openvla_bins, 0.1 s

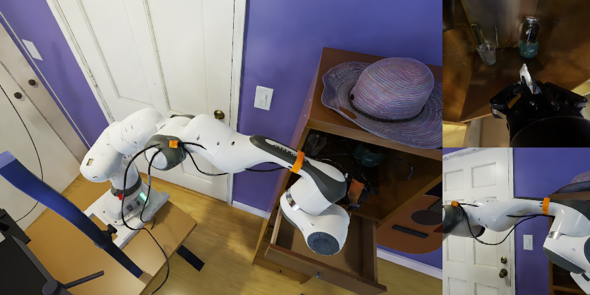R 423 137 814, 54 -26 80, 82 38 -43, 18. Camera 404, 0 -65 -76

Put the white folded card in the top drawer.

131 143 120 125 137 147 0
